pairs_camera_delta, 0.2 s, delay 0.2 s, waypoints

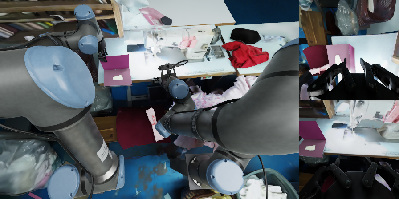R 72 -140 815, -16 -33 93, 98 -18 11, 87. L -284 -272 838, -3 30 95, -5 -95 30, 50. Camera 810, 2 -40 -92

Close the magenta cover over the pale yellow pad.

R: position x=+1 y=+0 z=+0 rotation rx=-0.1 ry=+0.0 rz=+0.0 grip=+1 | L: position x=+2 y=+26 z=-8 rotation rx=+1.1 ry=-0.2 rz=-0.4 grip=+1
